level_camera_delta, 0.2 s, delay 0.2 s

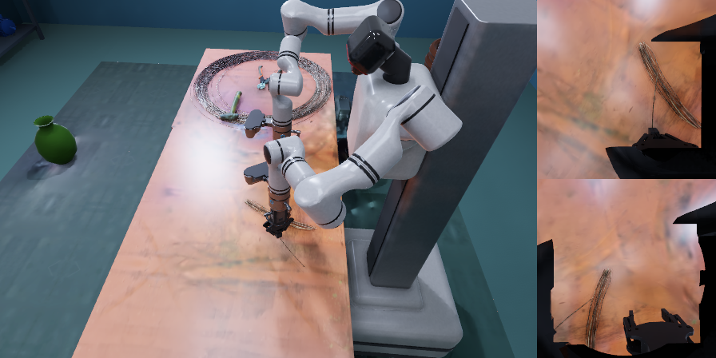R 44 845 869, 0 100 0, 26 0 97, 61. L 32 884 637, 0 100 -1, 89 0 46, 1. Camera 930, 0 71 70, 100 0 0

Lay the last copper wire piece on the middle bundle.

R504487567501490500501 L501504559500477500499
